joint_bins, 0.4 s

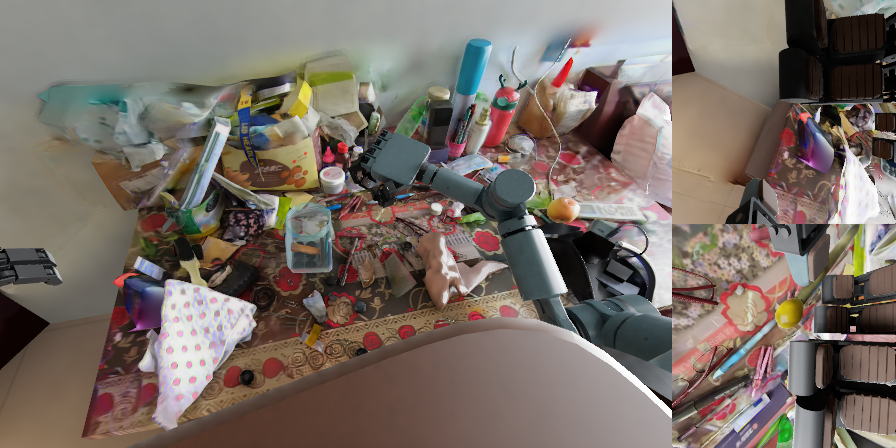R joints 125 -73 -87 -76 -92 -47 98, 556 -289 110, 24 -3 -97, -94 -24 -23, 7, tips -71 -82 99, -70 -102 106, -44 -103 98, -14 -81 61, 5 -92 54. L joints -114 -71 -135 86 -95 -118 -95, 413 361 213, 25 9 -96, 64 -76 10, 114, tips -78 57 118, -104 184 107, -80 197 103, -12 82 60, 8 92 53. Torso joints 78. Base. Head -22 49. Camera 58 -22 627, 61 -23 -76, -35 -94 0

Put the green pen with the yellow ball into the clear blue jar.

182 125 84 114 130 72 86 10 128 128 128 128 128 128 128 128 128 128 128 128 128 128 128 128 128 128 128 128 128 128 201 128 128 128 128 128 128 128 128 128 128 128 128 128 128 128 128 128 128 128 128 128
